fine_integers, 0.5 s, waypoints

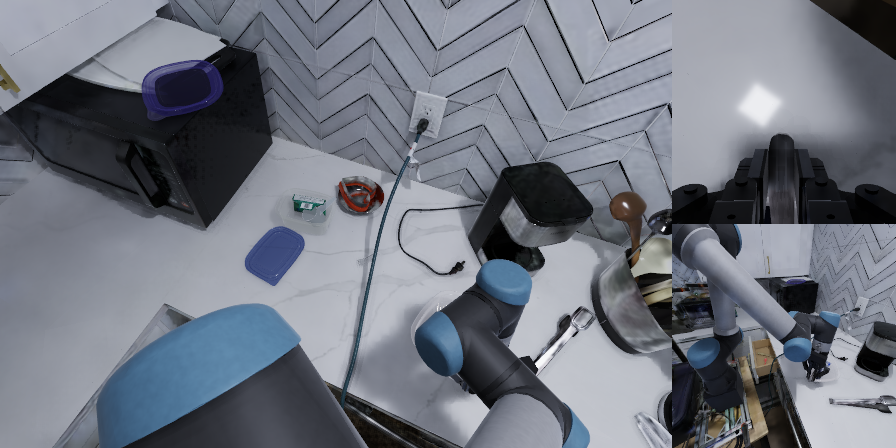R 423 -160 63, -23 -16 -96, -58 82 0, 14. Camera 157 12 827, 53 24 -81, 41 -91 0
42308,-15969,6334,8714,-27321,1231,1390

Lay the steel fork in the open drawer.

35590,-12668,14864,9835,-27234,1160,0
